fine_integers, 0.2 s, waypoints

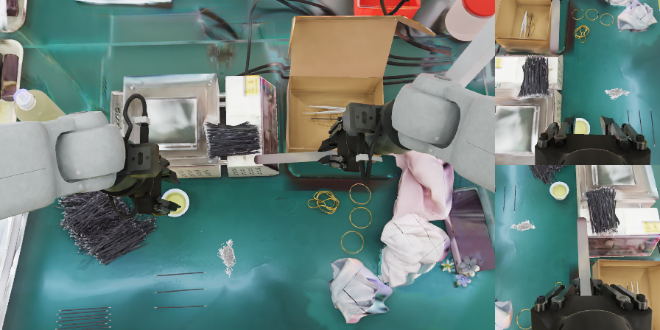R 440 -160 172, 5 36 -93, 100 -2 5, 17. L 372 89 205, 1 -32 -95, -100 -1 0, 40. Camera 171 -24 1212, 24 -1 -97, -3 -100 0
44036,-16008,17156,-20545,-20303,-4262,1716,37193,8906,20504,20592,-20374,3406,3983

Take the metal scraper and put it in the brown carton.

46730,-18731,17658,-20919,-20382,-4269,376,36935,9343,20515,20625,-20357,3294,3974
